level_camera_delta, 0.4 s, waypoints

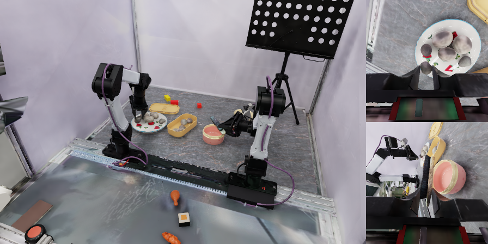R 195 713 1014, -79 18 58, 36 90 22, 32. L -242 741 1156, -21 92 33, 94 9 33, 34. Camera 817, 0 56 83, 100 0 0

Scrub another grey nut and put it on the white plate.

R500500500500500500468 L494541498500497502466
